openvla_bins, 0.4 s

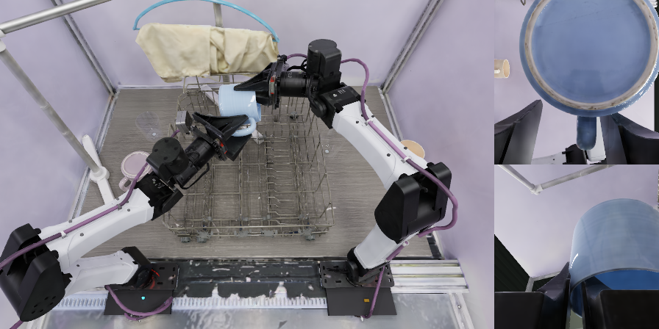R -15 -173 625, -98 -10 19, 5 73 69, 9. L -11 -88 647, 65 -71 29, -14 -48 -86, 66. Camera 856, -1 -50 -87

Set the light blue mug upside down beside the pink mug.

128 128 128 127 128 128 0 129 128 129 129 128 128 180
